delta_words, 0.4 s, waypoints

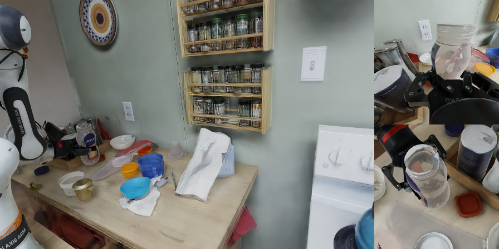R -499 394 931, 63 28 73, 72 14 -68, 72. Camera 516, -3 34 94, 100 10 0

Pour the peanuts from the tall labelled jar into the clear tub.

R left 23 up 15 near 41 tipaway 14 cw 4 tipleft 16 close 22
